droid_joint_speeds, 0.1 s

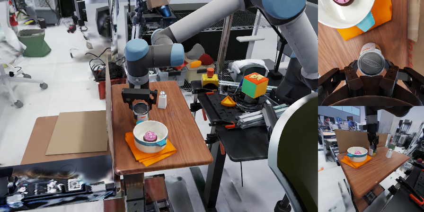R joints -180 -48 77 -117 -104 -79, 717 78 77, -4 -24 -97, 98 -17 1, 62. Camera 758 949 675, -11 -82 -56, -99 12 2

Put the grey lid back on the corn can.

[0.00, 0.01, 0.00, -0.01, 0.00, 0.00, 0.38]
